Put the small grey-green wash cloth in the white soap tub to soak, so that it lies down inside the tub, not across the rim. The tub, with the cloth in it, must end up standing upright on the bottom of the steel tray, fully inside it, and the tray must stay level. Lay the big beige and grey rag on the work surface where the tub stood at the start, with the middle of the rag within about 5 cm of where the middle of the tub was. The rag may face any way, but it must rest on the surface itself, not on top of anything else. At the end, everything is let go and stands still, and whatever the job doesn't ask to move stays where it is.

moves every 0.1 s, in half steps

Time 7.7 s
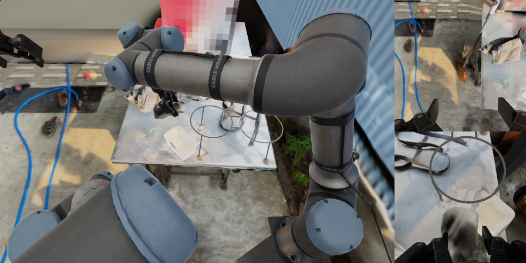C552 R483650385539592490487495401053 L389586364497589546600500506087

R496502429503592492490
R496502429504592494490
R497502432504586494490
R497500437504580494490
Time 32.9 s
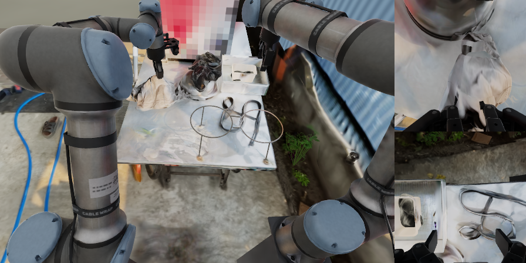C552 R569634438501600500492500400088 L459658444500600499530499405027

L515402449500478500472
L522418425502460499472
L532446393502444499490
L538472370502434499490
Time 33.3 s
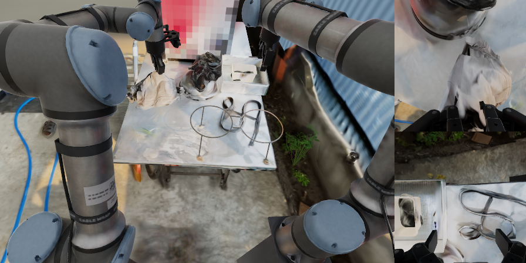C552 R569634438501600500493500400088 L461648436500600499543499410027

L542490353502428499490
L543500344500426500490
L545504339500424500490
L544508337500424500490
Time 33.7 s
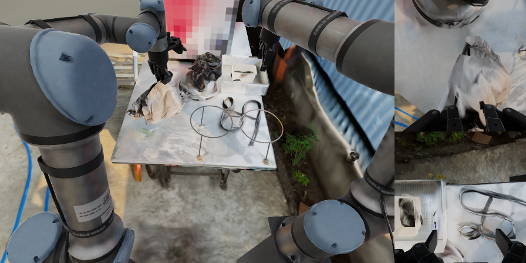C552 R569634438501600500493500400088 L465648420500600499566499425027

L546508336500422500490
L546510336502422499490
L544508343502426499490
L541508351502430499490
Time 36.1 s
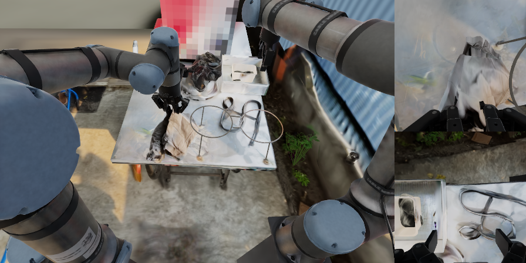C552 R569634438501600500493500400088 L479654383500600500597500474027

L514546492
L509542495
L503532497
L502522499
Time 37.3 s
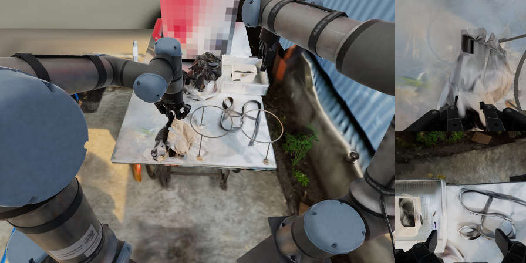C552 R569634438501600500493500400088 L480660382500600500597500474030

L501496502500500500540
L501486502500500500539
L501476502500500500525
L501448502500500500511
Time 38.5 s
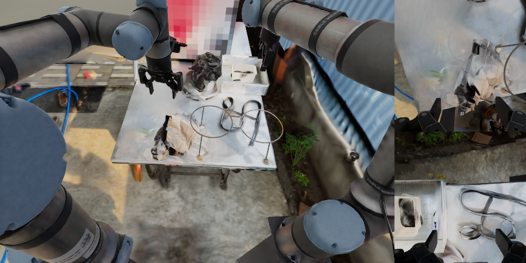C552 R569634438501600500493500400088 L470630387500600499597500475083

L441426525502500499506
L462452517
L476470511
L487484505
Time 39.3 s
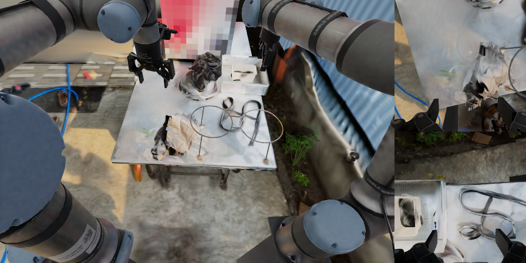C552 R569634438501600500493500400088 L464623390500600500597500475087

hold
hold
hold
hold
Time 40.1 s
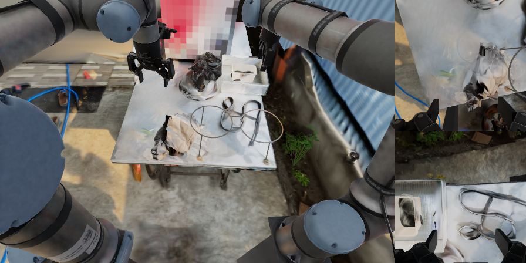C552 R569634438501600500493500400088 L464622390501600500597500475087

hold
hold
hold
hold
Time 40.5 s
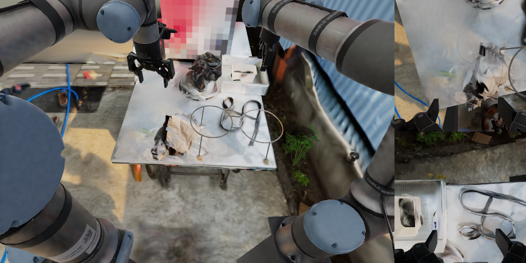C552 R569634438501600500493500400088 L464623390501600500597500475087

done
